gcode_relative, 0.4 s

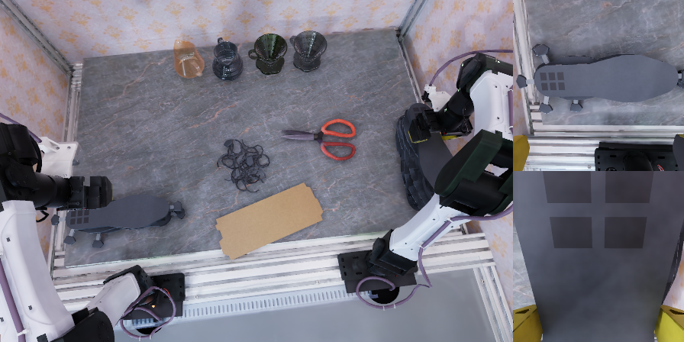R 296 -484 123, -8 2 -100, -3 -100 -1, 67. L 204 363 257, 22 7 -97, -4 -100 -8, 92. Camera -4 3 878, 33 -2 -94, -11 -99 -2

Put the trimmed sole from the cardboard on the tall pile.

T1 G91 G1 X-0.1 Y0.6 Z0.0 A-0.2 B-0.2 C0.0 S31.7
T2 G91 G1 X0.0 Y0.0 Z0.0 A0.0 B0.0 C0.0 S93.0
